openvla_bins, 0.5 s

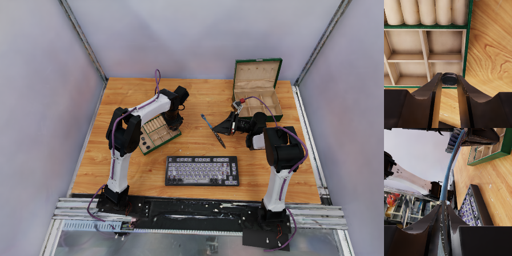R 104 1 941, -98 -19 11, 6 23 97, 9. L -90 -2 1062, -12 33 94, 84 -47 27, 19. Camera 954, -3 -51 -86

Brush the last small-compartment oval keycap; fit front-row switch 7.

119 133 132 128 126 123 0 148 118 105 141 172 171 0
